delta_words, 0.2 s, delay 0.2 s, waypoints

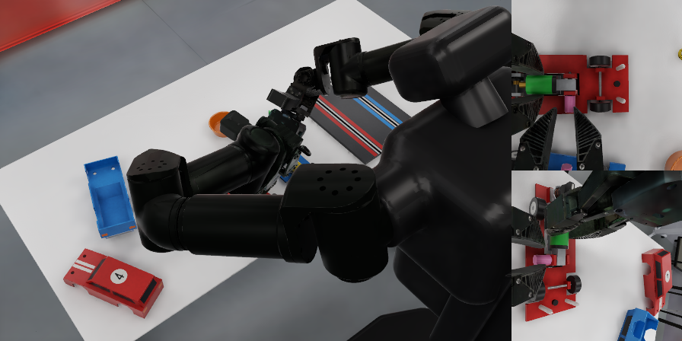R -11 1131 878, -50 63 -60, -79 -4 61, 21. L -7 1136 825, -16 98 14, 63 -1 78, 24. Camera 1170, -1 78 62, 100 1 0

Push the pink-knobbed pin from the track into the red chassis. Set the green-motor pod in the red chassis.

R right 7 up 10 away 15 tipaway 0 open 1 L up 7 near 1 tipaway 0 open 10
